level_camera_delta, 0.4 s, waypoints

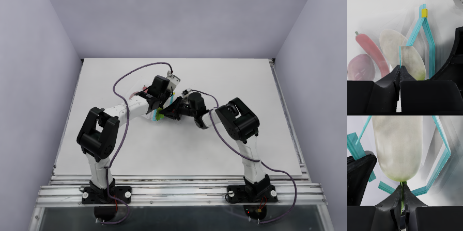R -54 912 552, -89 28 36, 26 96 -12, 4. L -67 871 601, 15 70 70, 82 31 -49, 1. Camera 967, 0 86 50, 100 0 0

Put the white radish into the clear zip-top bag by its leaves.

R470506524506520495496 L503498501500500497499
